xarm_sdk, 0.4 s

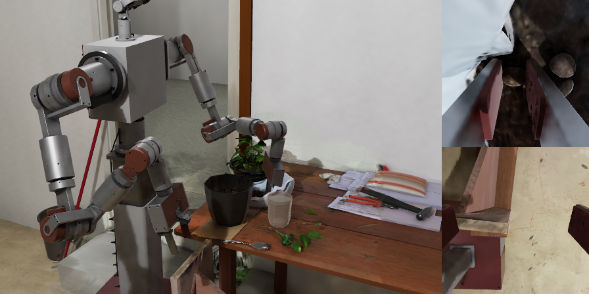R 382 -414 162, 26 3 -96, 0 -100 -3, 84. L 466 287 29, -15 11 -98, 49 -86 -17, 16. Camera 944 -1614 940, -32 88 -34, 94 34 0
right.set_servo_cartesian([382.1, -413.8, 161.9, -178.2, -15.2, -0.3])
right.set_gripper_position(850)
left.set_servo_cartesian([466.4, 287.3, 29.3, -170.2, 4.5, 30.5])
left.set_gripper_position(163)

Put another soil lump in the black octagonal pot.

right.set_servo_cartesian([382.0, -413.6, 161.8, -178.2, -15.1, -0.3])
left.set_servo_cartesian([455.3, 259.8, 106.4, -171.7, 4.0, 21.1])
left.set_gripper_position(10)
